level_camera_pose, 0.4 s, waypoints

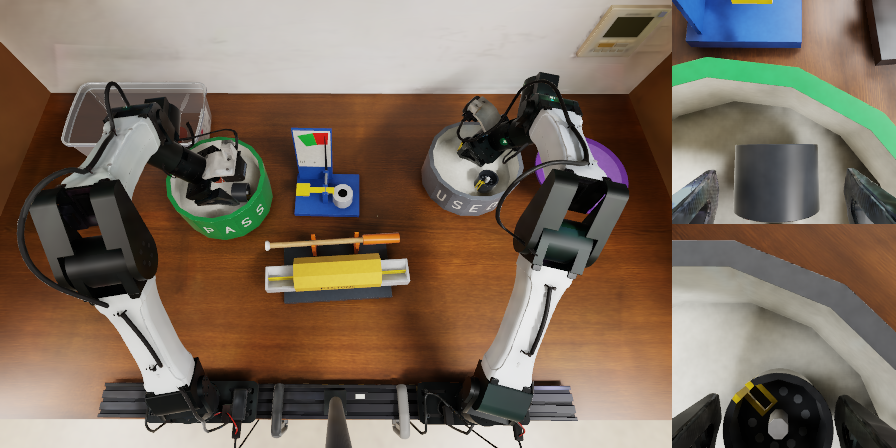R 318 723 507, -35 86 36, 73 0 69, 58. L -219 685 372, 57 82 1, -1 1 -100, 62. Camera 785, 0 92 39, 100 0 0
R580681377465586536573500569058 L445671343557582501499501400062

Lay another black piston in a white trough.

R580682377465586536573501569059 L445660344556582506499508400062
